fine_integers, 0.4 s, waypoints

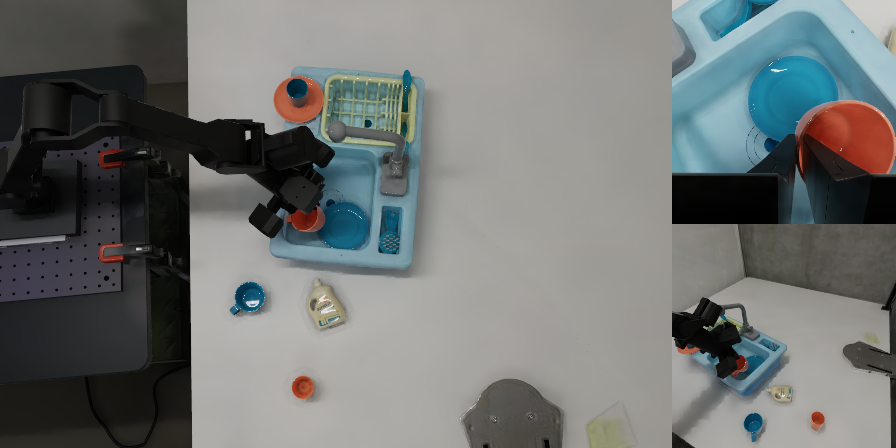R 495 -45 132, 50 -24 -83, -65 -74 -17, 2. Camera 519 -348 1207, 1 24 -97, 100 -8 -1
49522,-4469,13208,27556,-11209,8909,218

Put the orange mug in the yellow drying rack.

49090,-3641,14103,26516,-11299,13647,0
